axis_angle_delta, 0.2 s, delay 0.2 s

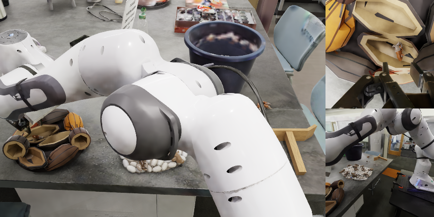R 537 599 75, 14 17 -98, -83 55 -3, 40. Camera -124 199 717, 76 -1 -65, 0 -100 1

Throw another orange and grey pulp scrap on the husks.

position: -0.2 -0.3 0.1; rotation: -0.74 0.67 0.06 0.4; gripper: 4.1
